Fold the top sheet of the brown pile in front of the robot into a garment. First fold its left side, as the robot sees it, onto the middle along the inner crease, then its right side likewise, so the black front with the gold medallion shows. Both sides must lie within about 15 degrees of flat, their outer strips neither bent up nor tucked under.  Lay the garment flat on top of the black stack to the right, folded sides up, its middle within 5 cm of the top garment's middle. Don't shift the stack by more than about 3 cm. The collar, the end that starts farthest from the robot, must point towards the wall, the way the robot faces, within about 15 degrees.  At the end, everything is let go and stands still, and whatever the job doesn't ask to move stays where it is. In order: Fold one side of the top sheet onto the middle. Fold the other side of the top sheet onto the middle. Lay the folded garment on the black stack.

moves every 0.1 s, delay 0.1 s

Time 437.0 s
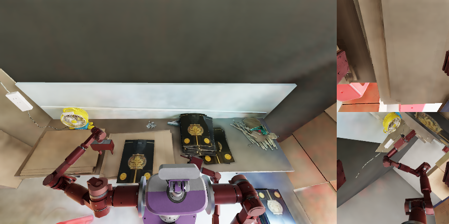C551 R521760336405494532472563428092e582773224 L370782360500599483600500503091e329725292

R458496494519495500500e522512509
R456501490519495498500e524512510
R455506486519496497500e526512510
R455512481519496497500e527511510
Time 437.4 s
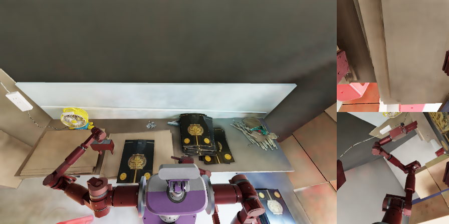C551 R503760333403486522476583449092e592778227 L370782360500599483600500503091e329725292

R457520476518495496500e527511512
R460526472516496495500e528510512
R464531470515496494500e528508511
R470535469515496493500e526507512
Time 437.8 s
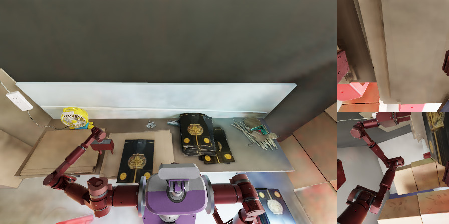C551 R485769321402487513484595472092e603782232 L370782360500599483600500503091e329725292

R476537470514497493500e525506512
R481538471511497493500e522504511
R486536474509497494500e519503510
R491531479508497495500e515502508
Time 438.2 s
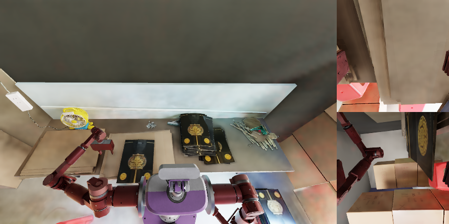C551 R475785308400495506494599492092e613785237 L370782360500599483600500503091e329725292

R495523484506498495500e511501506
R497513491504499497500e507501503
R499505496e503500501
hold
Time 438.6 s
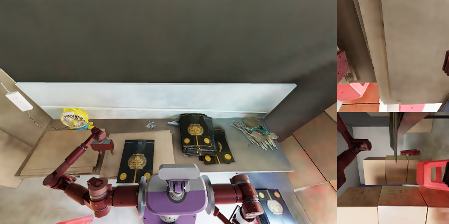C551 R473794302400500504500600500092e617785239 L370782360500599483600500503091e329725292

hold
hold
hold
R496500501500500500460
R492500503500500500460
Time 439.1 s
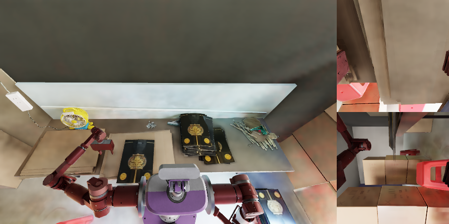C551 R473794302400500504500600500081e617786240 L370782360500599483600500503091e329725292

R491500503500500500465
R492500502500500500479
R493500502499500500493
R494499502
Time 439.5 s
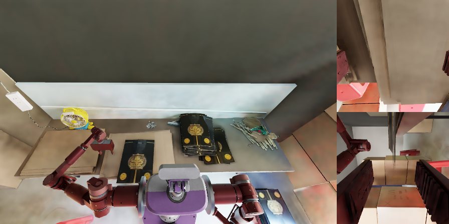C551 R470794303400500503500600500038e615786241 L370782360500599483600500503091e329725292

R495499502
R495500502
R495500501
R496500501
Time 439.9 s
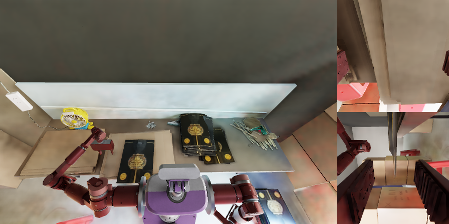C551 R468794304400500503500600499036e613787242 L370782360500599483600500503091e329725292

R497500501
R497500501
R497500501
R497500501
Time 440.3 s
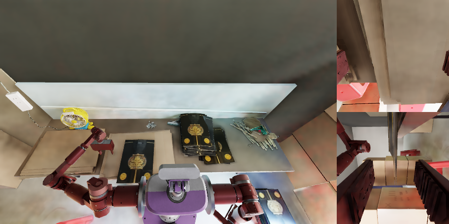C551 R466794304400500503500600499036e611787243 L370782360500599483600500503091e329725292

R497500501
R498500501
R498500500
R498500500
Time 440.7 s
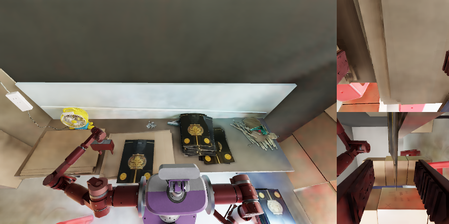C551 R465794305400500503500600499036e610788243 L370782360500599483600500503091e329725292

R498500501
R497500501
R497500501
R498500501
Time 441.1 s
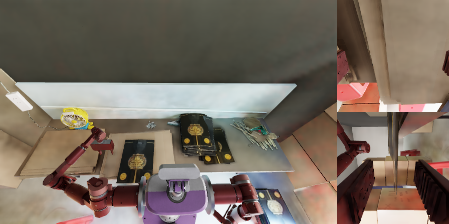C551 R464794305400500503500600499036e610788244 L370782360500599483600500503091e329725292

R498500501
R498500500
R499499500500500500464
R499500500500500500464
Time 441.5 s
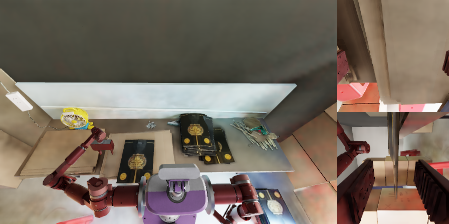C551 R463794305400500503500600499025e609788244 L370782360500599483600500503091e329725292

R500500500500500500487
hold
hold
hold
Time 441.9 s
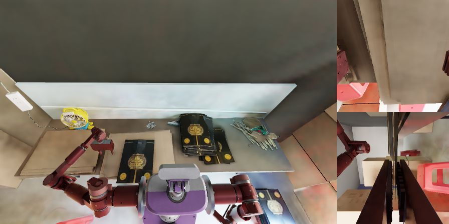C551 R463794305400500503500600500004e609788244 L370782360500599483600500503091e329725292

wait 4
R500491500
R500482500
R503474500
R506468500
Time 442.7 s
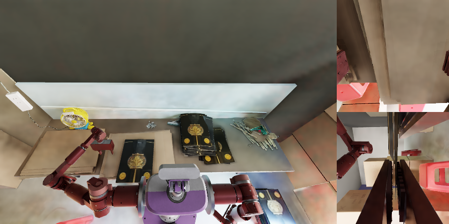C551 R463788305400500503500600498004e609788244 L370782360500599483600500503091e329725292

R504481501
R501496501
hold
hold
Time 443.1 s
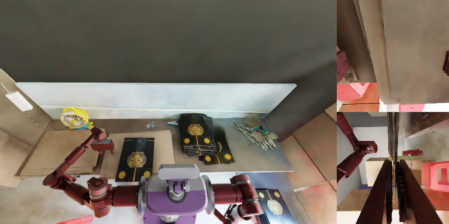C551 R464781305400500503500600498004e611788245 L370782360500599483600500503091e329725292

hold
R505497500
R511495501
R512494501
R512494501
R513494501
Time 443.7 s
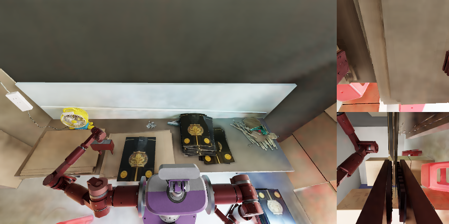C551 R468779306400500503500600499004e614788245 L370782360500599483600500503091e329725292

R513494501
R512494501
R507497501
R520489504
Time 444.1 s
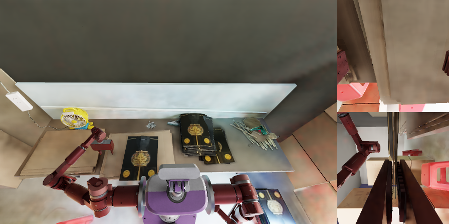C551 R473777306400500503500600499004e618787245 L370782360500599483600500503091e329725292

R536479506
R538474512
R534471516
R531471521
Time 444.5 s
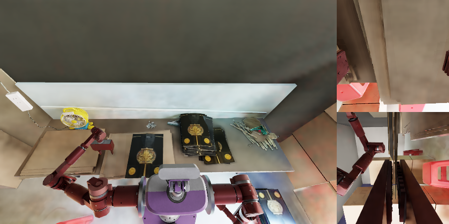C551 R487768310400500503500600498004e627786247 L370782360500599483600500503091e329725292

R530471524e510502517
R528471527e506503521
R525471529
R524471532
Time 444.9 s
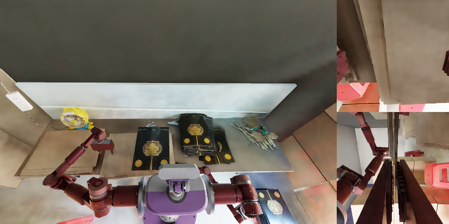C551 R499755322400500503500600498004e631787256 L370782360500599483600500503091e329725292

R523472533
R522472534
R521472535
R519472536
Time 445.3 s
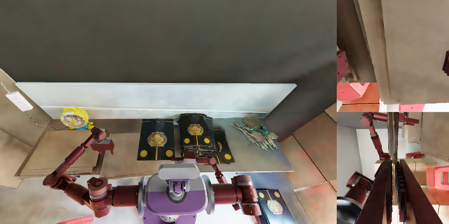C551 R508743336400500503500600498004e632788272 L370782360500599483600500503091e329725292

R518472536e496499543
R510483520e496499523
R502495505
hold
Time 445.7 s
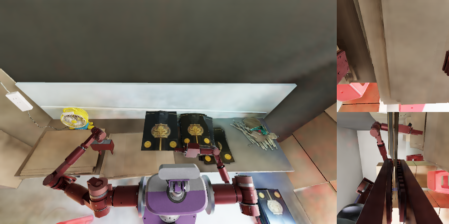C551 R514734348400500504500600499004e632788286 L370782360500599483600500503091e329725292

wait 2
R507508505500500499497e503499498
R526528519498500496497e514496495
R553548533496500493497e526491493
R581558538495499493497e536486490
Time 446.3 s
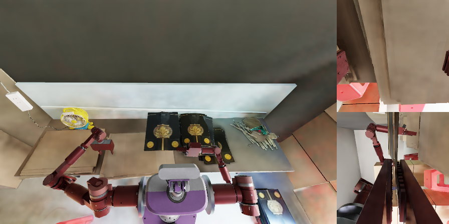C551 R522743354400504503504600498004e636786285 L370782360500599483600500503091e329725292

R603556535496499495497e542481488
R617544527498501499497e543478486
R620528518501502502497e541476486
R610513508503503503497e536476489
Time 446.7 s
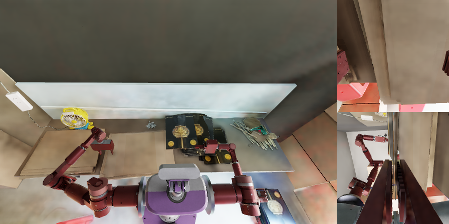C551 R567764368400509502509599495004e652779281 L370782360500599483600500503091e329725292

R588502502504503503497e527480491
R553498499503502502497e516488495
R519499499e506495498
R504500500
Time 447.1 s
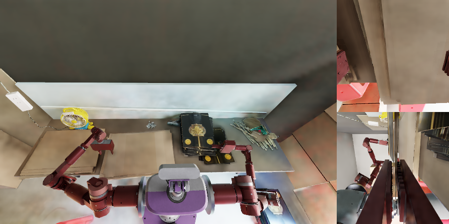C551 R598765371400505506505600500004e663772278 L370782360500599483600500503091e329725292

hold
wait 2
R500506501
R500512502
R500513502
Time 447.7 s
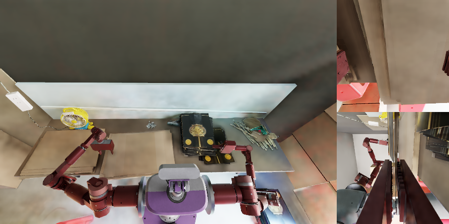C551 R599767371400505506505600500004e663772278 L370782360500599483600500503091e329725292

R500512502
R500511503
R501509502
R501508502
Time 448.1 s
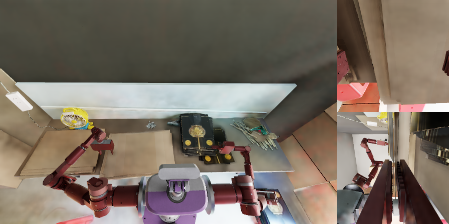C551 R599772372400505506505600499004e662773279 L370782360500599483600500503091e329725292

R500508502
R500507501
R500506501
R500506501
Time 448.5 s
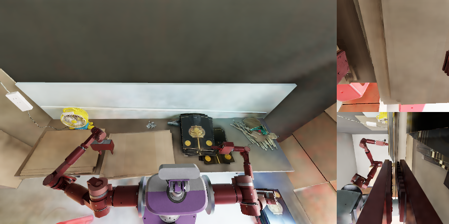C551 R599775372400505506505600499004e661773279 L370782360500599483600500503091e329725292

R500505501
R500504502
R500504503
R500503502
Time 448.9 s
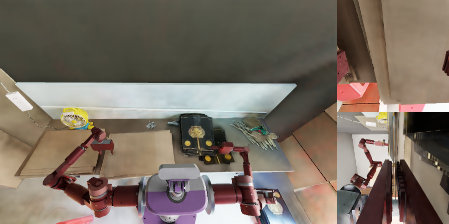C551 R599777373400505506505600499004e660774280 L370782360500599483600500503091e329725292

R500503502
R500503502
R500502502
R501502502
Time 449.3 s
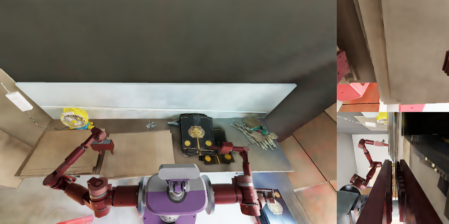C551 R599779374400505506505600499004e660774281 L370782360500599483600500503091e329725292

R500502501
R500502501
R500502501
R500501502
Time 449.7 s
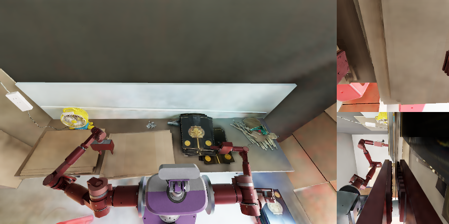C551 R599780374400505506505600499004e660774281 L370782360500599483600500503091e329725292

R500502502
R500502501
R500502501
R500502501
